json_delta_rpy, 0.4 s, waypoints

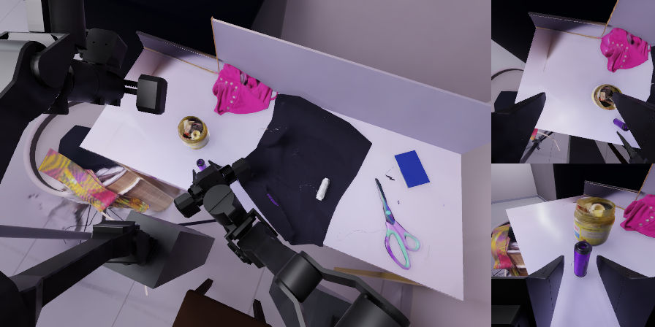R 228 183 41, 54 75 -39, 82 -58 1, 40. L 288 336 202, 49 9 -87, 18 -98 0, 86. Camera 99 20 627, 30 11 -95, 37 -93 0

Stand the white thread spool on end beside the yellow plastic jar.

{"right": {"position": {"x": -16.9, "y": -23.8, "z": 42.0}, "rotation": {"roll": -1.5, "pitch": 3.8, "yaw": -2.0}, "grip": 0.46}, "left": {"position": {"x": 0.2, "y": -0.1, "z": -0.1}, "rotation": {"roll": 0.1, "pitch": -0.1, "yaw": 0.0}}}
